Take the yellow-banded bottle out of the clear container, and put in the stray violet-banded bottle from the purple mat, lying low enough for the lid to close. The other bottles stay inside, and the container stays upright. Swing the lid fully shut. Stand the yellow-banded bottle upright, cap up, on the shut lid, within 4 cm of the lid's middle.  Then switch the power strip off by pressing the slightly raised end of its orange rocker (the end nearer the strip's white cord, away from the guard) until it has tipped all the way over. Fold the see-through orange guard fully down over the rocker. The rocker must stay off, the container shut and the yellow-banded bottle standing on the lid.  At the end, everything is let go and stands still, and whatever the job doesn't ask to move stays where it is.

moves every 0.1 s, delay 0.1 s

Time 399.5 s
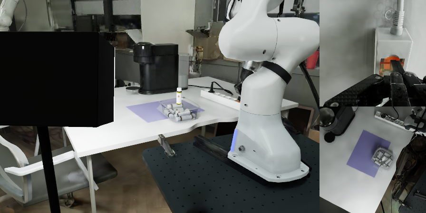C519 R601600569487597521414500448000e573455485

R501505500
R501503501
R500502501
R500502501
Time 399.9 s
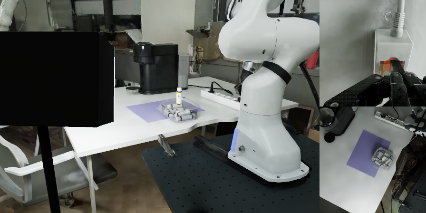C519 R601601569486597522415500448000e573455485

R500502501
R500502501
R500502501
R500502501
R500502501
R500502501
R500502501
R500499501
R500496501
R500487501
R500479501
R500468501500500500514
R499459500500500500505
R494451497499501500540
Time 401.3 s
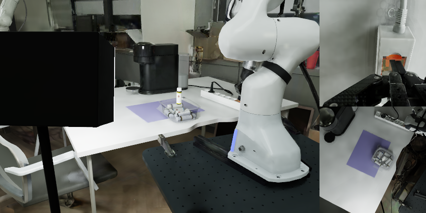C519 R602597571488596524415502447011e573454483

R488446492498501501540
R485450489497501502540
R484456487497501502540
R488469486496501502540
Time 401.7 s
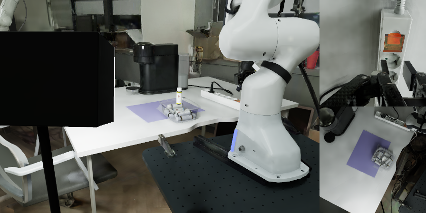C519 R600585573488596525415503447035e571449477

R492481486496501502540
R495489487496501502540
R497493488496501502536
R497494489496501501527
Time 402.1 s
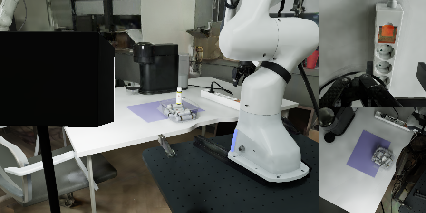C519 R599581572488596525415503447065e571446474

R497493490496501501519
R497493493497501501510
R497494495
R498496497
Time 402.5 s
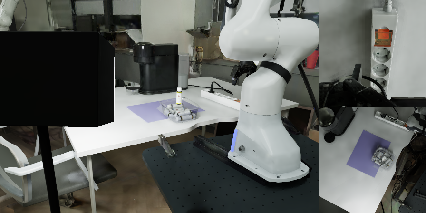C519 R598581570487597522415501448088e570445473

R499499499
hold
hold
hold
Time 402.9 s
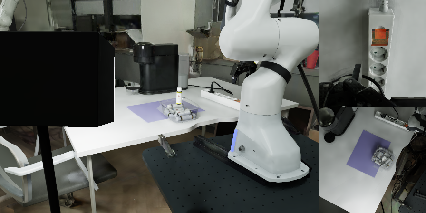C519 R598580569487597521415500448088e570445472

R501501501
R501501501
R501501501
R501501502
R501501502
R501501502
R501501502
R501501502
R501501502
R501501502
R501501502
R501501502
R501501502
R501501502
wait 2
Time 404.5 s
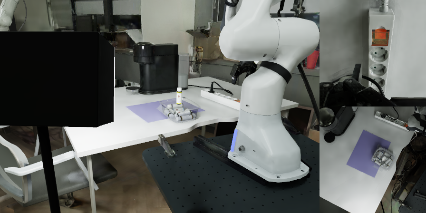C519 R598580569487597521415500448088e570445472

done
